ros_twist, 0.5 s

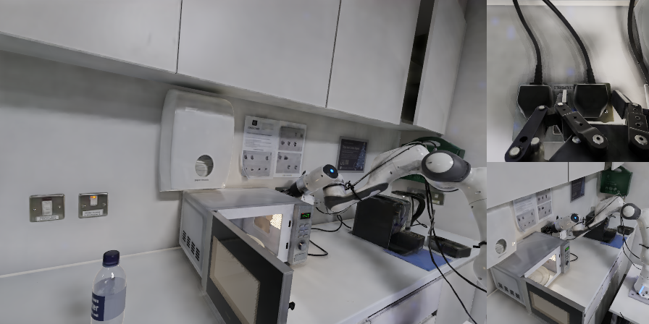R 817 154 190, 82 3 -58, -4 100 0, 65. Camera -119 960 484, 86 -51 -10, -50 -86 10

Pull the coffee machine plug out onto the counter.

twist: {linear: {x: 0.003, y: 0.001, z: -0.002}, angular: {x: 0.00, y: 0.00, z: 0.00}}
gripper: {position: 0.024}
